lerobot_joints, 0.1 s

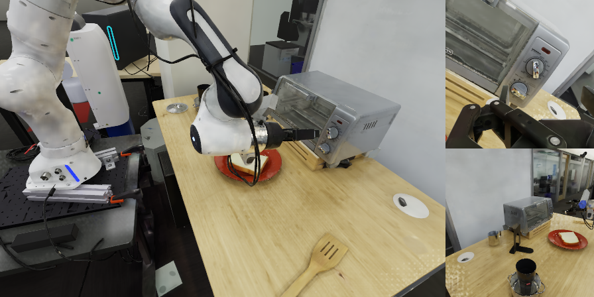R joints 4 32 -31 -115 142 123 2, 724 -235 198, 97 11 -20, 20 -82 53, 88. Camera 351 -667 550, 20 76 -62, 97 -26 0
{"j1.pos": 3.7, "j2.pos": 32.0, "j3.pos": -31.2, "j4.pos": -115.2, "j5.pos": 142.1, "j6.pos": 122.6, "j7.pos": 2.4, "grip.pos": 100}

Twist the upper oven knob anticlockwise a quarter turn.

{"done": true}
